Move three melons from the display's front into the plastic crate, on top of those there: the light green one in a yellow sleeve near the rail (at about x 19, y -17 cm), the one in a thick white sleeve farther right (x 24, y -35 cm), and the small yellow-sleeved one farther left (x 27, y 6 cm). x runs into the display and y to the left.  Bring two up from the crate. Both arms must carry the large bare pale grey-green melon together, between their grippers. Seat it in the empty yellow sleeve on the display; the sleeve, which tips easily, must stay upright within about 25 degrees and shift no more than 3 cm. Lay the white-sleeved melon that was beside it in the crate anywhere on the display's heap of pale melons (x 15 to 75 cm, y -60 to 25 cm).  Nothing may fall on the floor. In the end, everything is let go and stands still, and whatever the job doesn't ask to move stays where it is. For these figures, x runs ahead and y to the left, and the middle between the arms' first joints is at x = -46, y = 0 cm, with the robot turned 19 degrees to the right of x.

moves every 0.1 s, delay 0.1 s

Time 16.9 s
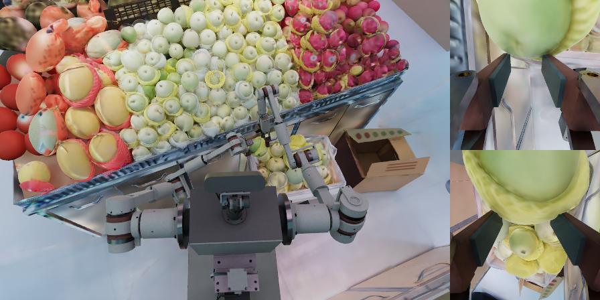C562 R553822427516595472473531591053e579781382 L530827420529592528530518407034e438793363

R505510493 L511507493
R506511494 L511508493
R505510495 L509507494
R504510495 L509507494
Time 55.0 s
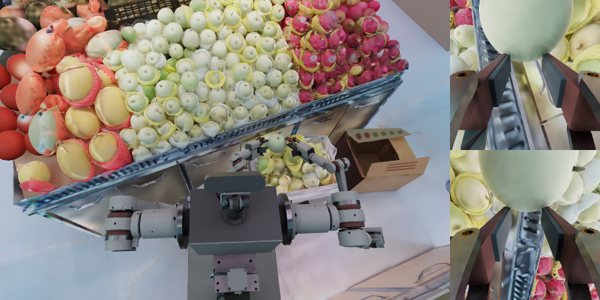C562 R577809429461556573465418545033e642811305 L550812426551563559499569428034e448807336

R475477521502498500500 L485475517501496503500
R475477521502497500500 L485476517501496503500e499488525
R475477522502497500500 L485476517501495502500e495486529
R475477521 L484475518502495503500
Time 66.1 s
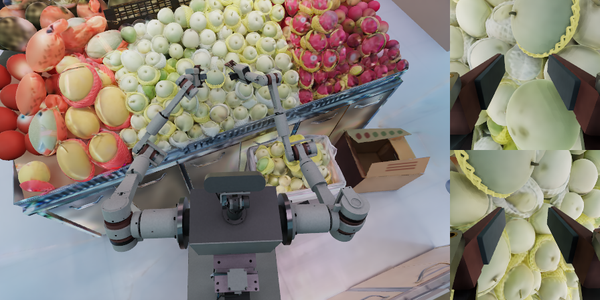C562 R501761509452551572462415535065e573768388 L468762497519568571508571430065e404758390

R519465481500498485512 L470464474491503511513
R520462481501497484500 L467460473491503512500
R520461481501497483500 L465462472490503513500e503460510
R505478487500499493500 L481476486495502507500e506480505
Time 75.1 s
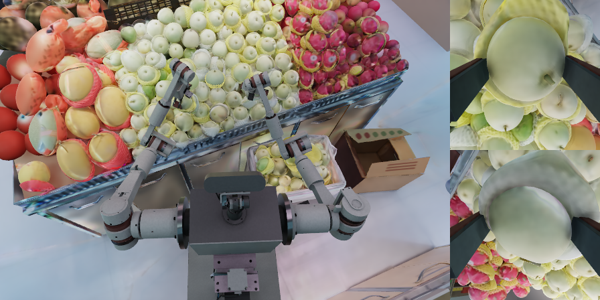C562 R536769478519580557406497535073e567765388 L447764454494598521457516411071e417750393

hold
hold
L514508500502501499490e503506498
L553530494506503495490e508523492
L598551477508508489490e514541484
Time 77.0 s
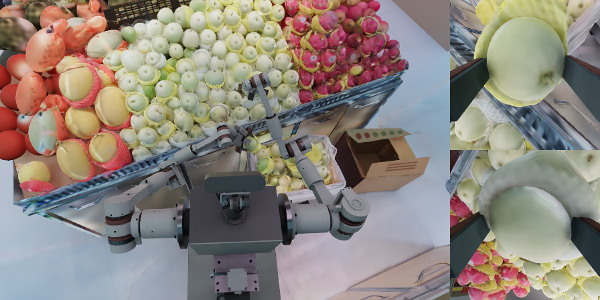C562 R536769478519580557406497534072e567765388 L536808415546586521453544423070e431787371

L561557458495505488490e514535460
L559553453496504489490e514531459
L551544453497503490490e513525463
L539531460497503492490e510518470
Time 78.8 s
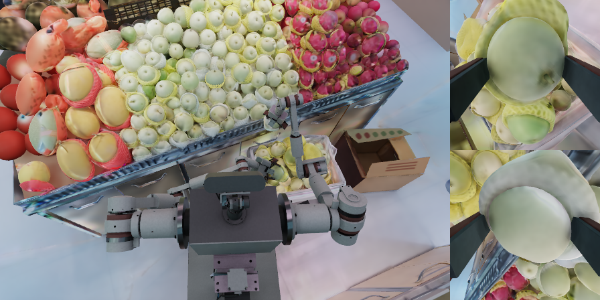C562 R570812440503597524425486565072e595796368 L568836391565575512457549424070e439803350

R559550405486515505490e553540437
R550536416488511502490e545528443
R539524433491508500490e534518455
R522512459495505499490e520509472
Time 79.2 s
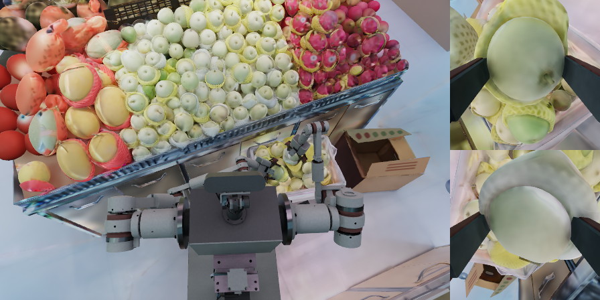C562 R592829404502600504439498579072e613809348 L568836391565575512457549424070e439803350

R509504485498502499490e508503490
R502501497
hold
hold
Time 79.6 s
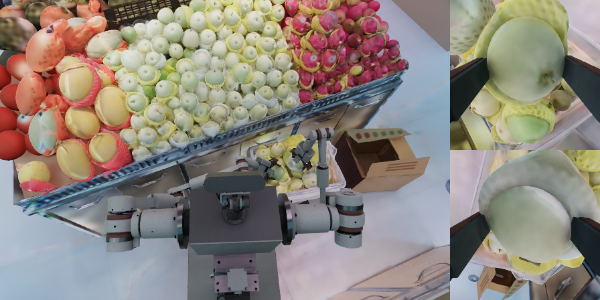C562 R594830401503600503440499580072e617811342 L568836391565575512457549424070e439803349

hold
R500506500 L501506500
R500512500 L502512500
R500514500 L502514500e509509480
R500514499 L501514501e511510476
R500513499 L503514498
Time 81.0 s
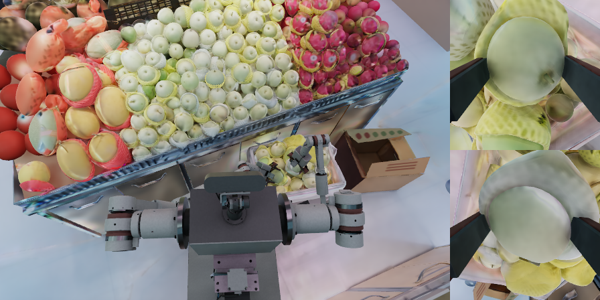C562 R594846402502600504441498580072e618815332 L570853392565575512457549424070e445808338

R500513499 L502514501e505502491
R500514499 L502514501e506502490
R500513499 L502512499
R500512499 L503510500
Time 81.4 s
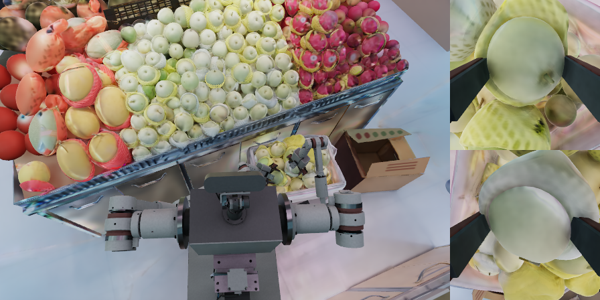C562 R594852402502600504441498580072e618816329 L571859392565575512457549424070e446808336

R500511499 L504509500
R500510499 L503509500
R500509500 L503508500
R500508500 L503507500
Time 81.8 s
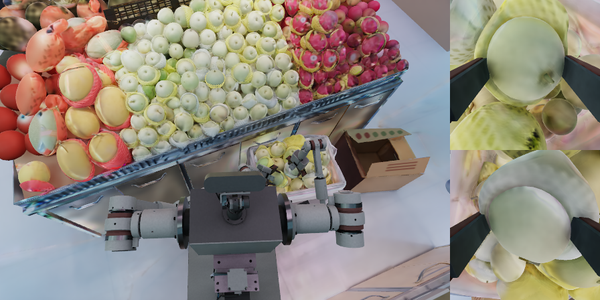C562 R594856402502600504441498580072e618816327 L572863392565575512457549424070e447808335

R500508499 L503506500
R500507499 L503506500
R500506499 L503505500
R500505500 L502504500
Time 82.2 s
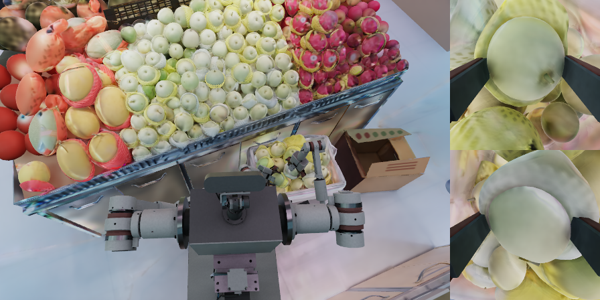C562 R594859402502600504441498580072e618817325 L573865392565575512457549424070e448808335

R500505500 L501503500
R500504500 L501503500
R500504500 L501504500e504500496
R500504500 L501504500e504500496
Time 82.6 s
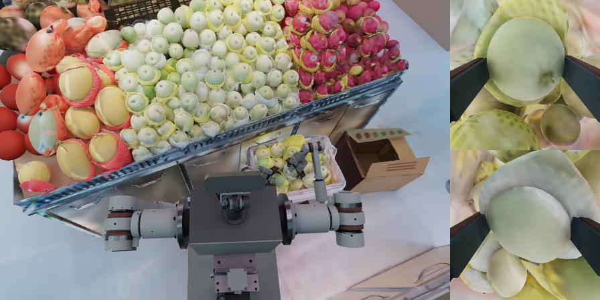C562 R594861401502600503440499580072e619817324 L574866393564575512457549424070e449807335

R500503500 L502503499
R500503499 L501502500
R500503499 L501502500
R500503500 L501502500
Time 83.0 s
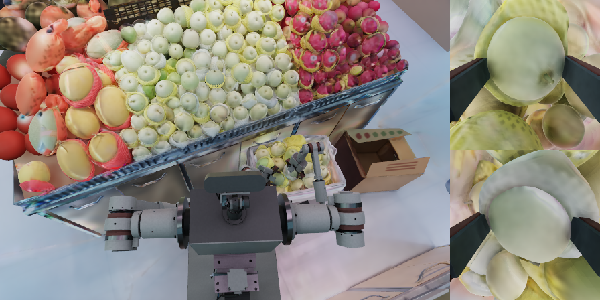C562 R594863401502600503440499580072e619817324 L574867393565575512457549424070e449807335

R500502500 L501502500
R500502500
R500502500 L500502500
R500502500 L500503499
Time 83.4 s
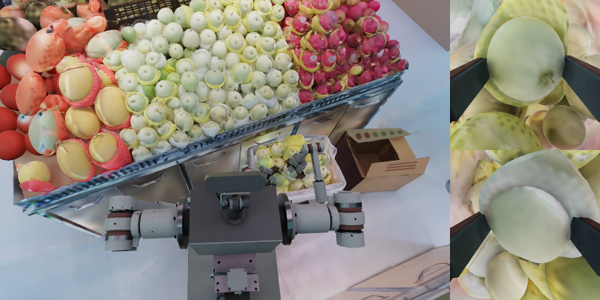C562 R594864401502600503440499580072e619817323 L575868394565575512457549424070e450807335

R500502500 L501502499
R500503500 L501503500
R500503500 L500503500
R500502500 L500503500
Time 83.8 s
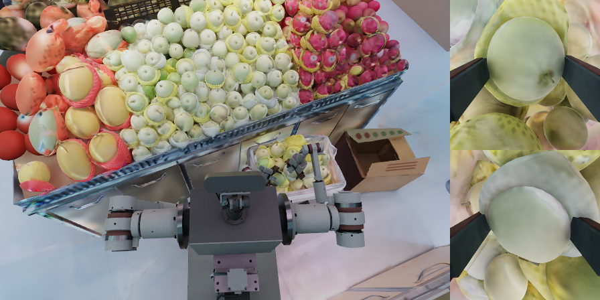C562 R594865401502600503440499580072e619817323 L575868394565575513457550424070e450807335

R500502499 L500503500
L500502499
hold
hold
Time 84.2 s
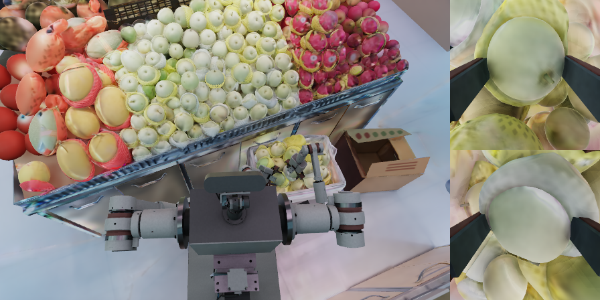C562 R594865401502600503440499580072e619817323 L575868394565575513458550424070e450807335

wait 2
R500500500500500500514 L499501500500500500514
R500500500500500500507 L500501500500500500509
R500500500500500500506 L500501499500500500507
hold
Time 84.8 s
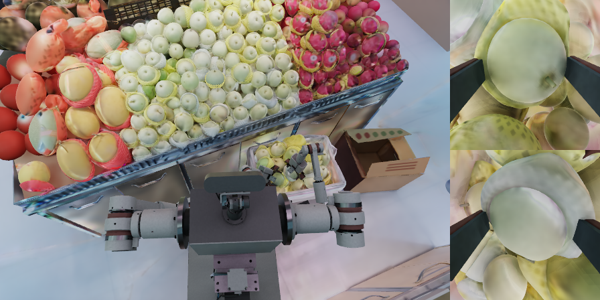C562 R594865401502600503440499580077e619817323 L575869394565575513457550424077e450807335

hold
hold
hold
R500496500 L498497500
R500492500 L495494499
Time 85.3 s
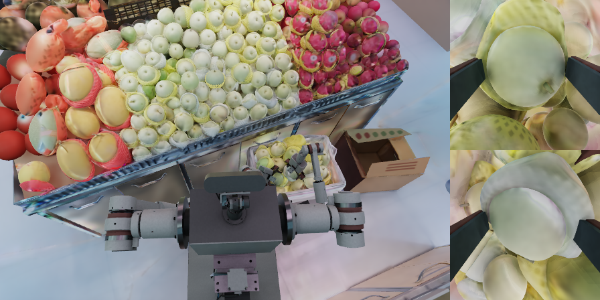C562 R594865401502600503440499580077e619817323 L575868394565575513457550424077e450807334

R500487500 L492490499
R500483500 L491487499
R499477501 L490481499
R499472501 L488477499
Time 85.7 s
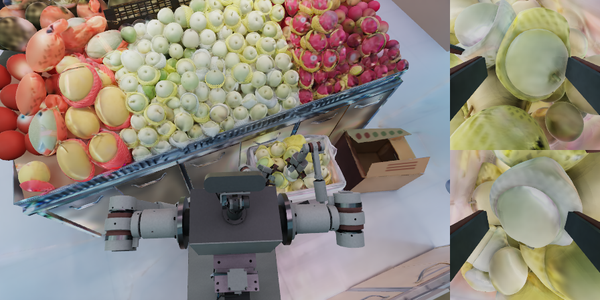C562 R594857401503600503440499580077e618816326 L572861393566574513458550425077e447808334

R500468501 L490472499
R500466500 L491470499
R500480501 L496482500
R500495502 L499495500
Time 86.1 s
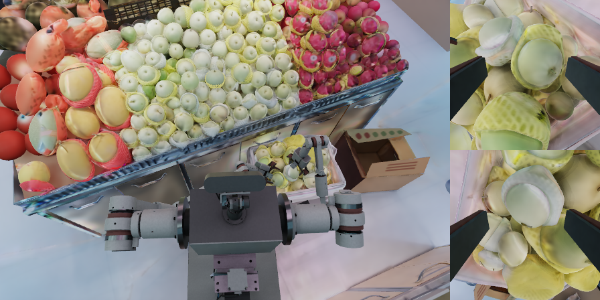C562 R594845401503600504440499580077e618815332 L569851392566574513458550425077e445809334

hold
hold
hold
hold
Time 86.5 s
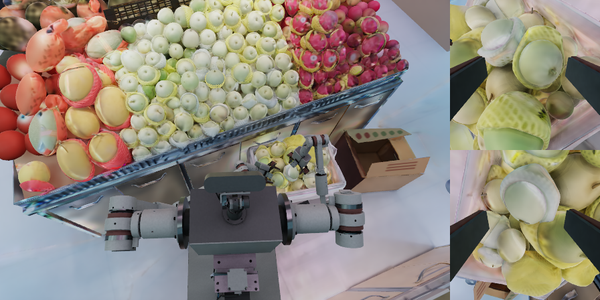C562 R594845401503600504440499580077e618815333 L569851392566574513458550424077e445809334

hold
hold
hold
hold
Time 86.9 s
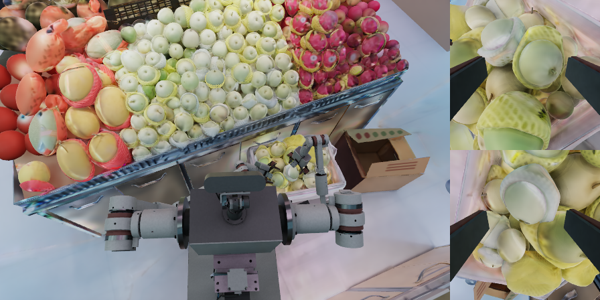C562 R594845401503600504440499580077e618815333 L569851392566574513458550424077e445809334

hold
hold
hold
hold
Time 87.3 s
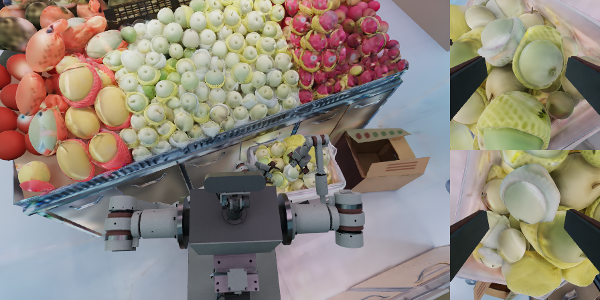C562 R594845401503600504440499580077e618815333 L569851392566574513458550424077e445809334

done
